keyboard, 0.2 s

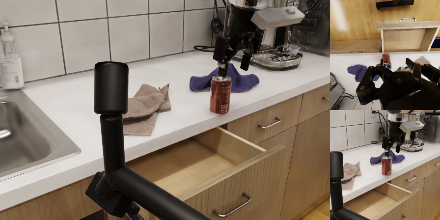R 174 237 778, -8 99 15, -80 3 -60, 78. Camera 568, 0 40 92, 100 0 0

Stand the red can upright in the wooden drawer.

> a1 f1 w17 z6
